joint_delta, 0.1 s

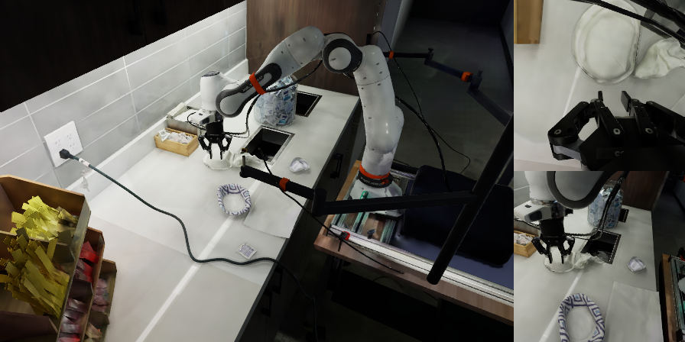R joints 3 25 17 -104 -1 127 -95, 595 227 76, -6 10 -99, -91 -42 2, 40. Camera -102 1189 928, 37 -70 -62, -88 -48 2

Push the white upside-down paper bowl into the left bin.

R486536511496525546473499
